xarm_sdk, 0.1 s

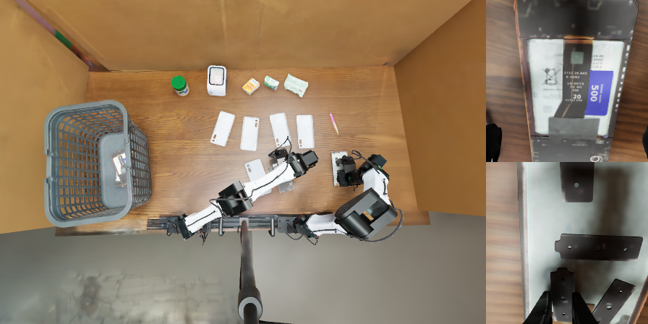R 205 -455 18, -1 5 -100, 11 -99 -5, 14. L 233 -179 47, -1 1 -100, 28 -96 -1, 95. Camera 141 1 1019, 15 0 -99, 0 -100 0
right.set_servo_cartesian([205.1, -454.6, 18.3, -177.3, 0.5, 6.6])
right.set_gripper_position(121)
left.set_servo_cartesian([233.4, -179.4, 46.8, -179.2, 0.2, 16.2])
left.set_gripper_position(845)

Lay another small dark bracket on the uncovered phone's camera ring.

right.set_servo_cartesian([203.3, -450.7, 15.5, -176.7, 1.0, 6.6])
right.set_gripper_position(85)
left.set_servo_cartesian([235.5, -180.2, 47.8, -179.6, 0.7, 16.1])
left.set_gripper_position(850)
